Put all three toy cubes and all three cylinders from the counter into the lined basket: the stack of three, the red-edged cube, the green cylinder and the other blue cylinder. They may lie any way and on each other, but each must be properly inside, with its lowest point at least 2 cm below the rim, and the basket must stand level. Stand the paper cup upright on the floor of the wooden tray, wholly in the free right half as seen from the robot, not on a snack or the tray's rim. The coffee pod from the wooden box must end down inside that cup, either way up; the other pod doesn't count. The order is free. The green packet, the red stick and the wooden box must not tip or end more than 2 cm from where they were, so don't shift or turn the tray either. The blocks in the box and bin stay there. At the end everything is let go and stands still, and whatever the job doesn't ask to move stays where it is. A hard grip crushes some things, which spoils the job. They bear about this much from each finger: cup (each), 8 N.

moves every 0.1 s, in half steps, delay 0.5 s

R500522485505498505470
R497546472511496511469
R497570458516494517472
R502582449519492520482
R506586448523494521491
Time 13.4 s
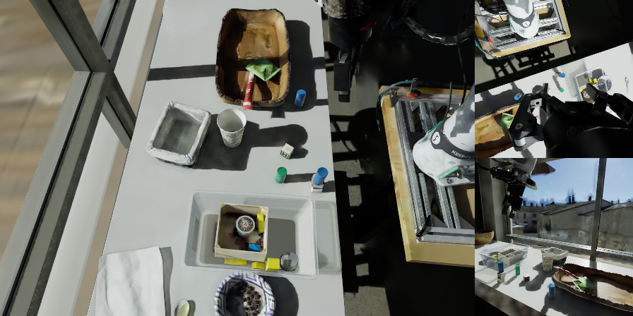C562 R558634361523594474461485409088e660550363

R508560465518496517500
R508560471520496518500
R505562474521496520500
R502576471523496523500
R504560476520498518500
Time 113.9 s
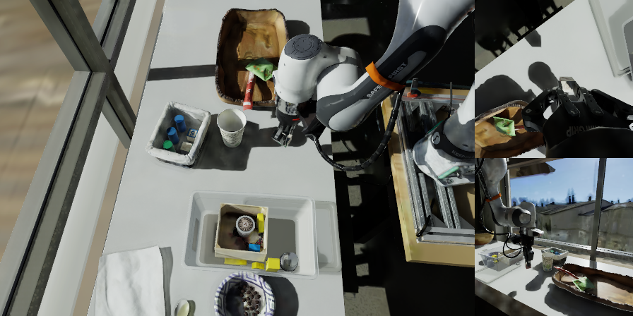C562 R530695374502600500444501417031e616555366

R392490524499482502490
R407492522499484502490
R402492523498484501490
R398490524498482501490
R389488527498482501490
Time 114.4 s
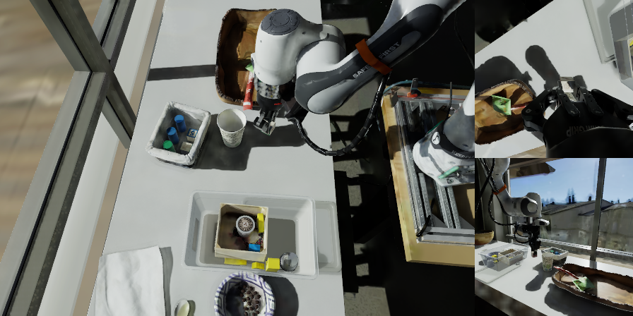C562 R517689376501600500449501414031e614557366

R404490523497484503490
R400492522497484503490
R397492521497484503490
R388488523497482503490
R403490519495484503490
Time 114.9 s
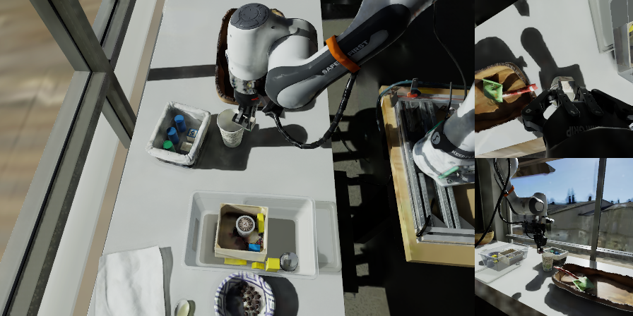C562 R504687378502600501455502411031e605561367

R401498520495482503490
R395504521495482503490
R384508520495480503490
R402508516495482503490
R407530514495484503490
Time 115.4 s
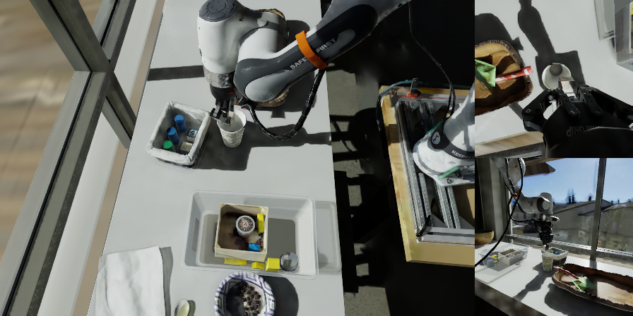C562 R489685381502600502460502408031e596568368

R411550515495486505490
R409564514495486505490
R424552512493488504490
R439558512493490504490
R452558509493492504490
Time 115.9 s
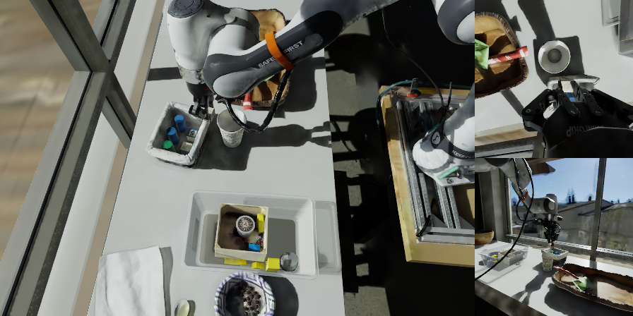C562 R475687384503600502467503406031e585579369

R461556508493492504490
R463546504494492507490
R466540503494492507490
R468532504493492509490
R468526504493494509490
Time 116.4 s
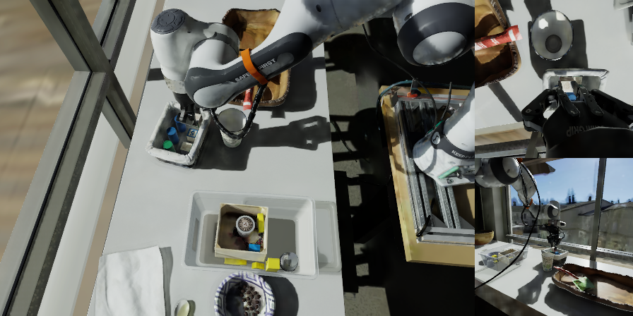C562 R467699385503600503469504405031e578590370

R469520506493494510490
R469516506493494510490
R470516504493494510490
R470516504493494510490
R470518504493494510490
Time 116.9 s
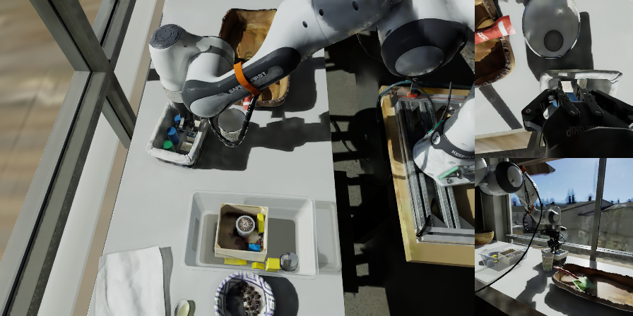C562 R467706385505600503470504405031e575596370

R470516504493494510490
R470512504493494510490
R470506504493494510490
R472502503493494510490
R472498503493494510490
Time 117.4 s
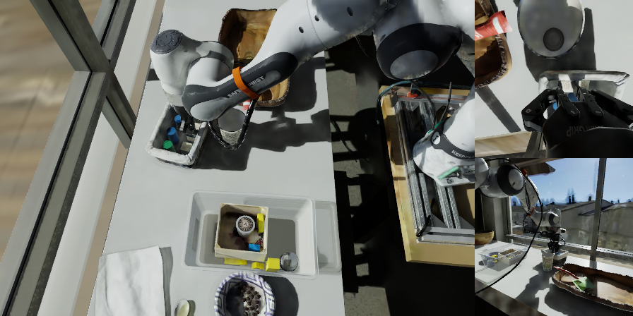C562 R467710385505600503470504405031e574598371

R472498503493494510490
R478500504493494509490
R485502502496496505490
R492502500
R495502495
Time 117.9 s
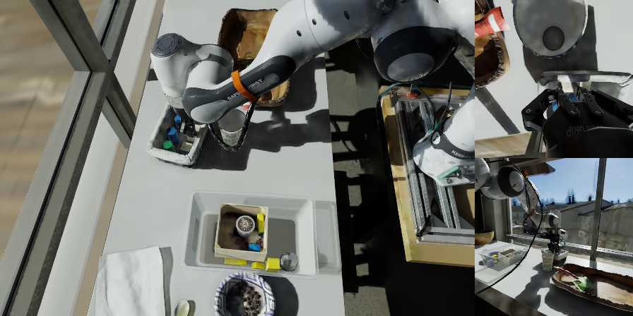C562 R466711385504600502471503404031e573599371

R498500493
R500500494
hold
hold
hold
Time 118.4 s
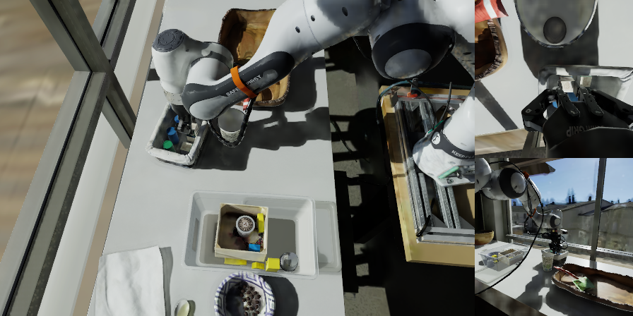C562 R463711387501600501473501404031e573599373

hold
R502498501500500500514
hold
hold
R503498503500500500496
R503498503500500500490
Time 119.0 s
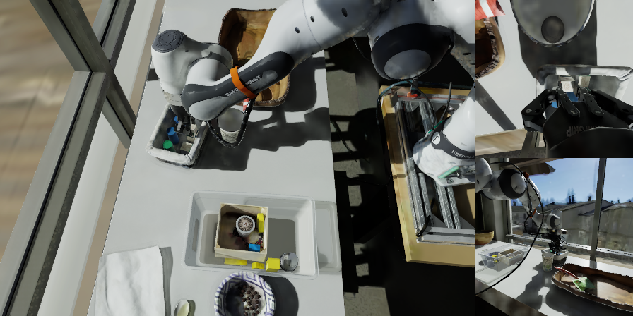C562 R463711386501600500473500404031e573600373

R503498503500500500490
R503498503
R502498501
hold
hold
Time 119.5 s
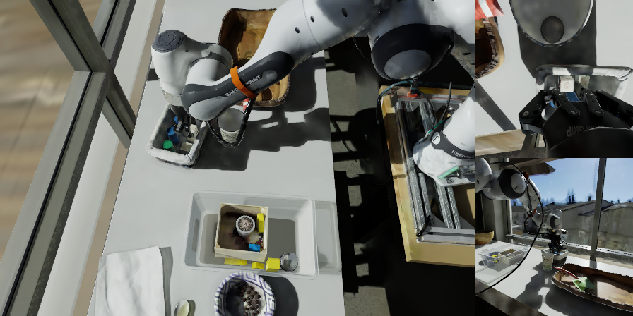C562 R463711386501600499473500404033e573600373

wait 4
R505470497
R505440495
R520412472500494500500
R536396452501486498500
R557416429500474494536
R571442416500466492536
R575468417500464492533
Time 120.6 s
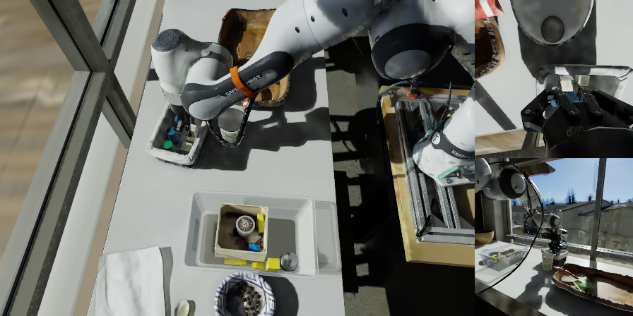C562 R461707386499600500473499404034e575596371

R576486419502464492524
R571494422504462495515
R567496421504462499507
R551496444504470501500
R551494444504470501500
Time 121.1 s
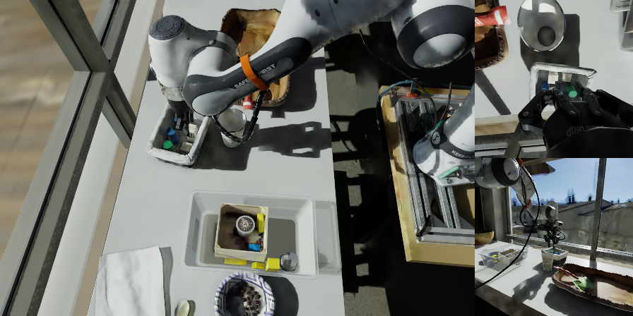C562 R467694372499600498489498401058e580586368

R552492440504468501500
R555492430504464501500
R545492444504472501500
R546492440506470502500
R546492438506468502500
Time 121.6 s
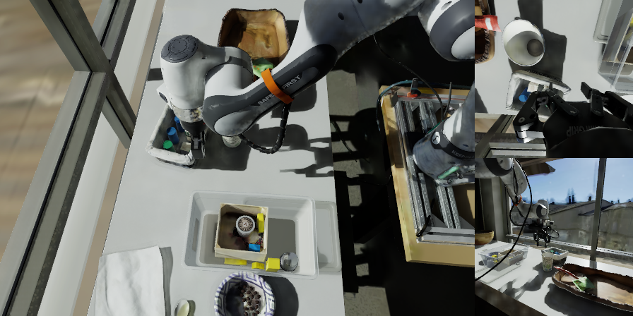C562 R476694359501600498507498400069e585579364

R549492428506464502500
R538492444504472501500
R539492442503470503500
R539492440503468503500
R546492432503464503500
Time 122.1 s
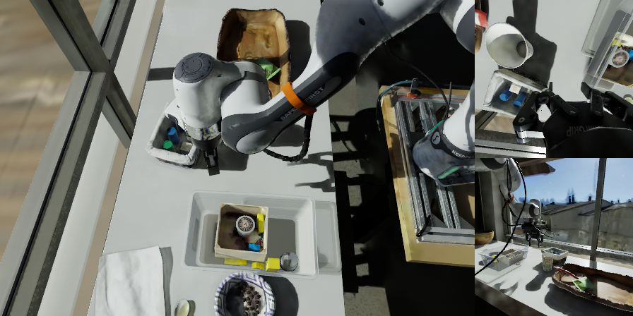C562 R484693346502600498527498404069e589574361

R536492444503472503500
R537490440505470504500
R538490438505468504500
R543490429505464504500
R534492445503472503500
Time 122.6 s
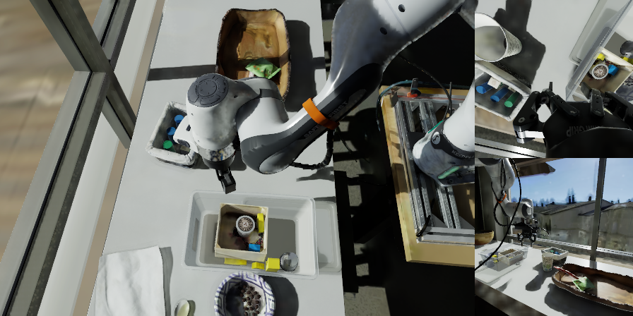C562 R491693334502600498542497409069e592571359

R530498450503470503500
R524502457503470505500
R521506460503470505500
R518504464503474505500
R514508473503482503500
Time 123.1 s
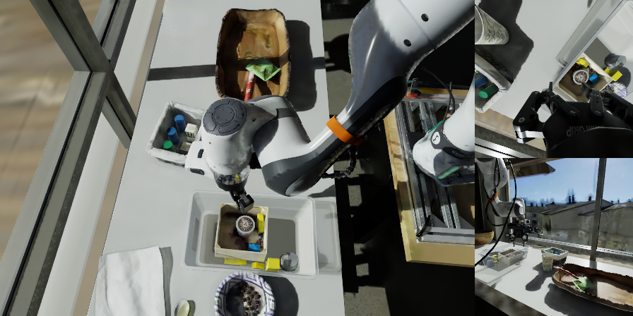C562 R498693321502600499558498418069e595569356

R507510481503488503500
R503512488503492503500
R499514489503494505500
R497516489503496505500
R497518487503496505500
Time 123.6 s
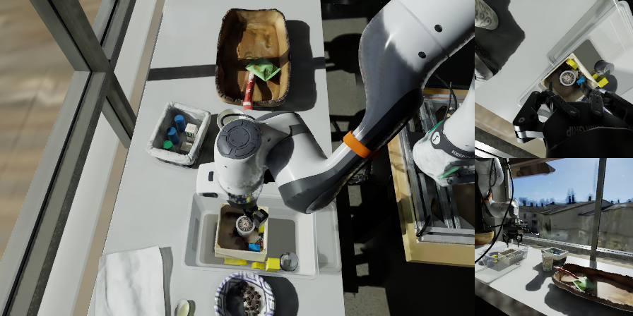C562 R504695313502600499569497428069e597568354

R495520486
R493518488
R492514490
R490508493
R490506493
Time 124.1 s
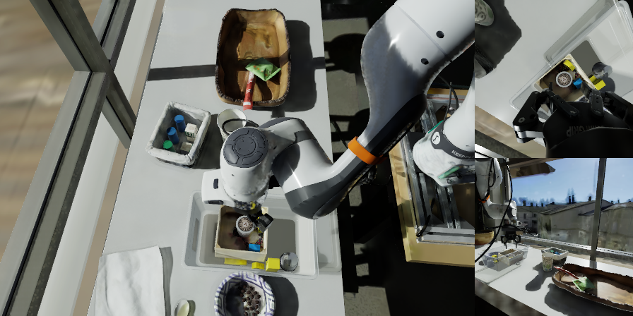C562 R505697312502600499571498429069e597568353

R487504494
R489504495
R490504493
R492502492
R493502494
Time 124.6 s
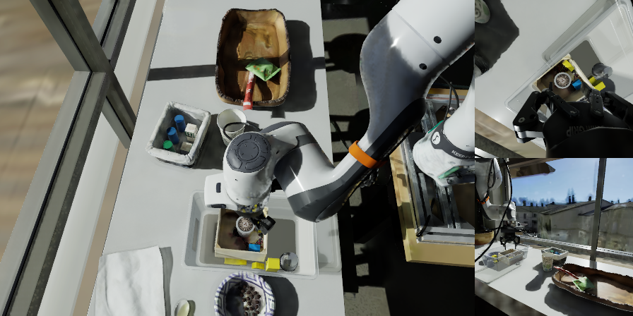C562 R506698311502600499571498430069e596568353

R493500496
R494498500
R496498501
hold
hold
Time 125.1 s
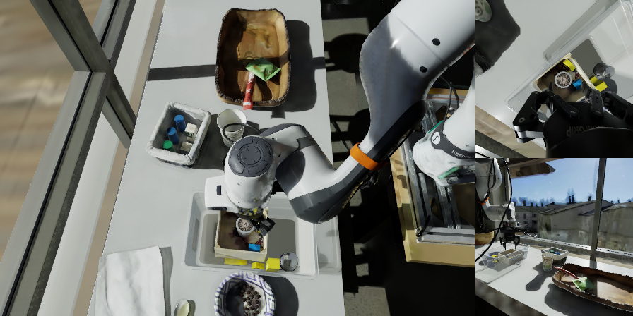C562 R505699310500600500572500430069e596569353

hold
hold
hold
hold
hold
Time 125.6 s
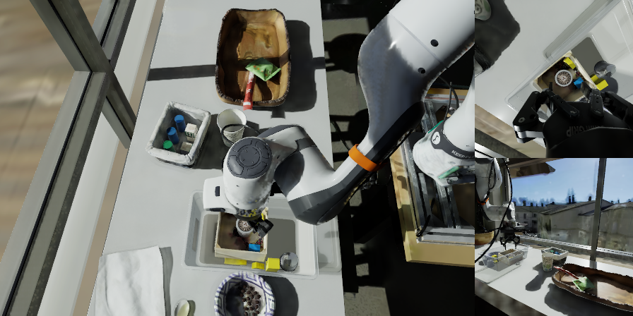C562 R504699310500600500571500430069e595569353

hold
R502518501
R502536501
R502550501
R498552499
R492548498
R488536497
R486528498
R485522500
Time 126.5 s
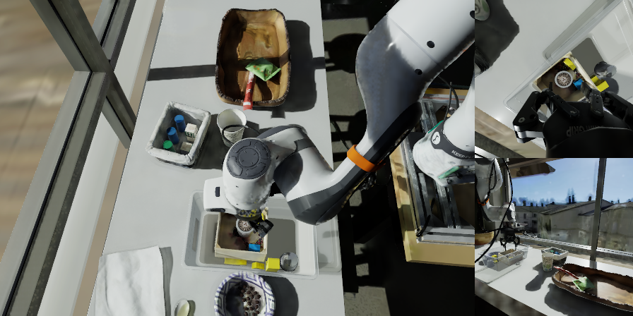C562 R506703310502600501572499430069e594571353

R485522500
R487522501
R487522501
R487518501
R487512501
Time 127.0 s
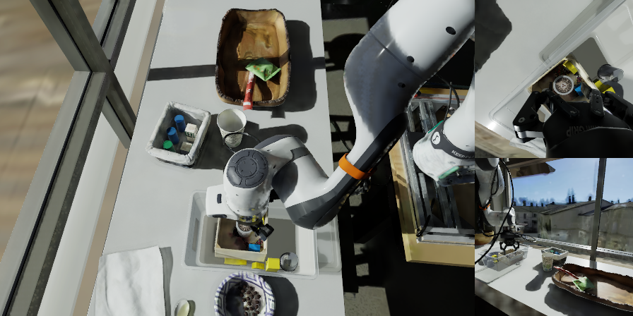C562 R506709310502600500572498430069e591574352

R487508501
R489504501
R489502501
R491502502
R496502499
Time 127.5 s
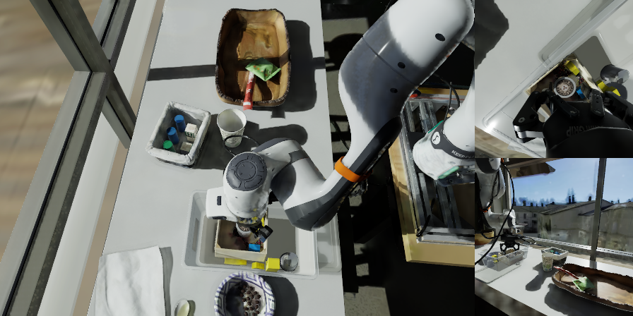C562 R506712310503600500572498430069e589575352

R499502498502500501460
R501502498500500500460
R500500500500500500460
R499500502500500500460
R499500502500500500460
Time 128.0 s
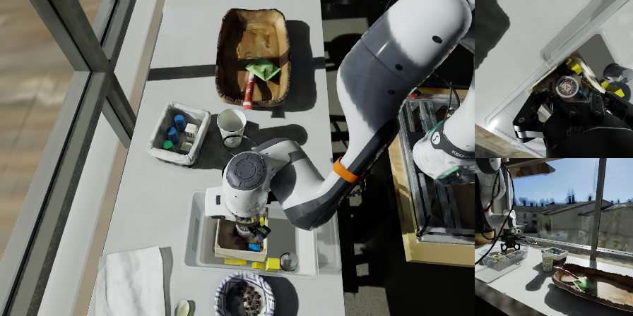C562 R504712310500600500571500430069e589576352

R502500501500500500460
R502500501500500500460
hold
hold
hold
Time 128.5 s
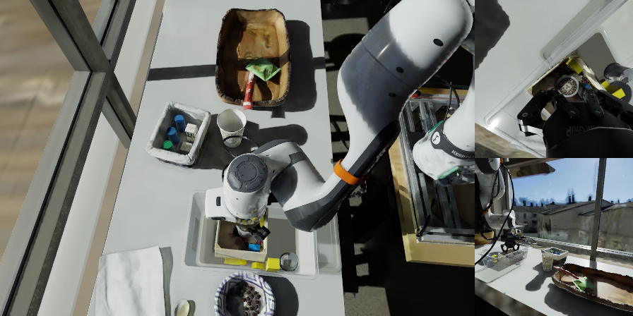C562 R504712310500600500571500430050e589575351

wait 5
R502474501
R502446501
R501402502
R504362507
R508344529499498496490
R511340551498496493490
R511374574498480493490
R511410588498466493490
R517446573496466491490
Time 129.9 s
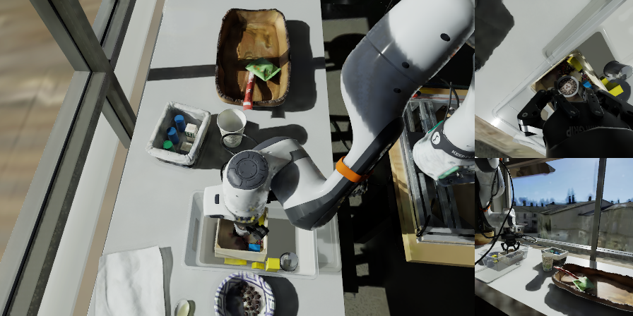C562 R502705310498600501571502430050e592572352

R521474574496464491490
R520488576494462490490
R517490581494460492490
R515492589494462492490
R512490591495462495490
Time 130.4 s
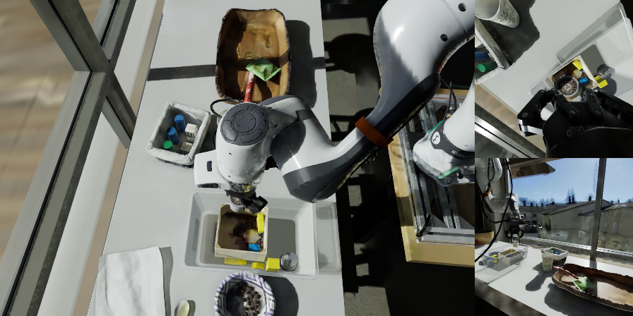C562 R499683322497600503577504437050e601564356

R512492591495462495490
R514490560495470495490
R512492561495470496490
R511492565495468496490
R507494579495464496490
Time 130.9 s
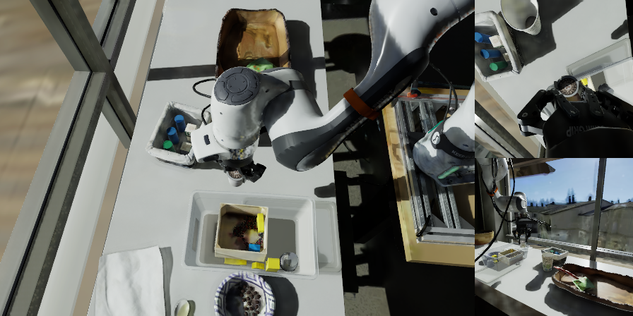C562 R498684339499600503589503454050e602563361

R508492562495472496490
R506494568495472496490
R504496569492468498490
R501498579492464498490
R500498560492472498490
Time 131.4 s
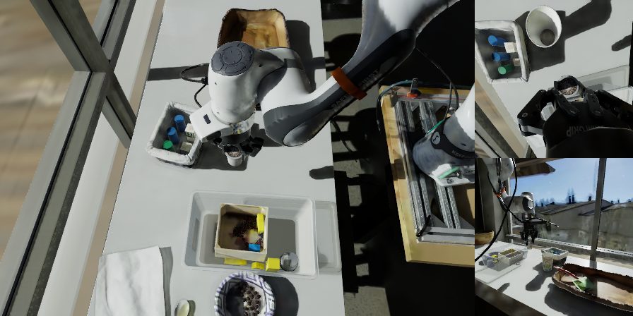C562 R497684355499600503596501472050e603563366

R496498559492474498490
R494500552492474498490
R491500549492474498490
R487502546492476498490
R487500540492478500490
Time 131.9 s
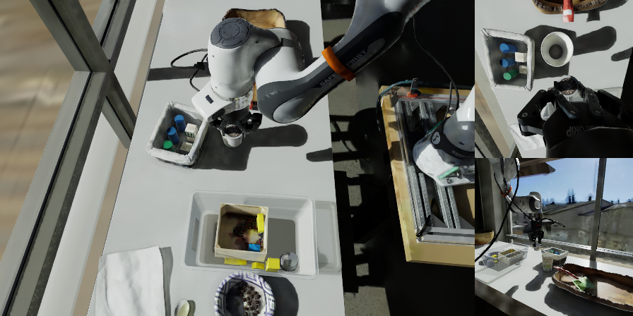C562 R497684370500600503599501487050e603563370

R488500530492482500490
R489500524492484500490
R489498518492486500490
R489498516492486500490
R488498513492488500490
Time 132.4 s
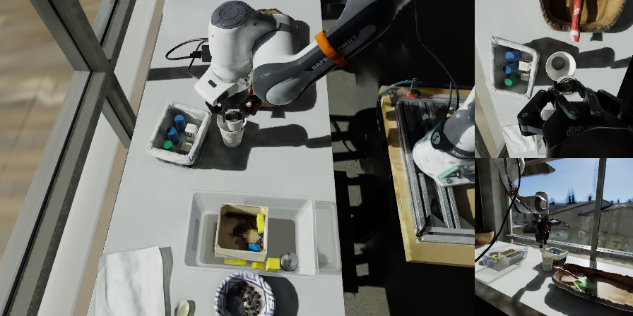C562 R497685380500600503600500500050e602564373

R490498514492488498490
R490498514492490498490
R492498508492490498490
R493496504492492498490
R494496498494494498490
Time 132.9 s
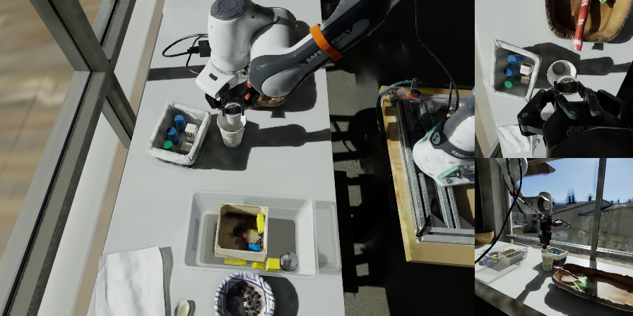C562 R496685384500600503600500505050e602564375

R495496496494494498490
R497496497494496498490
R497496497494496498490
R497496497494496498490
R499496498494498498490
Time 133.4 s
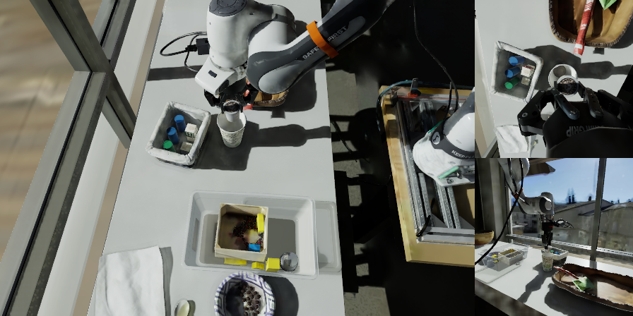C562 R495686386500600503600500508050e601565376

hold
R503498497
R503500497
R502500494
hold
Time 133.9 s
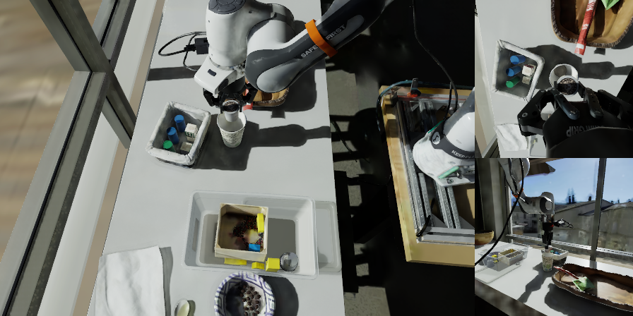C562 R494685386500600501600500509050e601565376

hold
hold
hold
hold
hold
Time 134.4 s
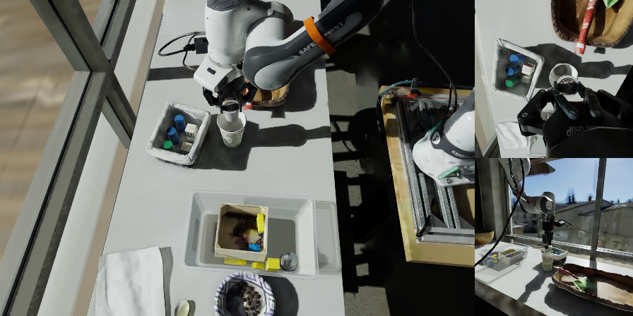C562 R495685385500600500600500510050e601565376

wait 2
R500516500
R500530500
R499546502
R495556503
R491558504
R490556506
R490538508
R491522510505500505490
R490508512505500505490
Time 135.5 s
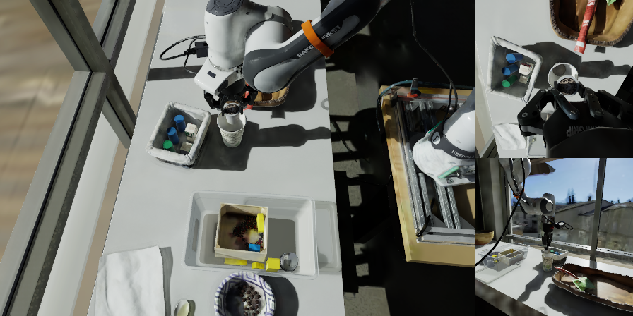C562 R496690385502600499600498510050e599567377

R490502514507500506490
R490500512507500506538
R490500512507500506538
R495502511505500504538
R498502506504500501532
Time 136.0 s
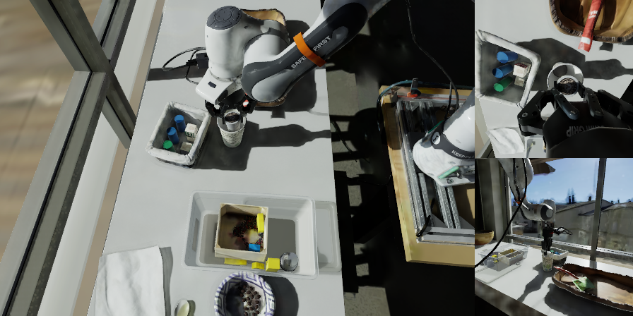C562 R495696384503600498600498510050e596569378

R501504502502500501523
R502504499502500501514
R503504497502500501505
R503502497
R503500497
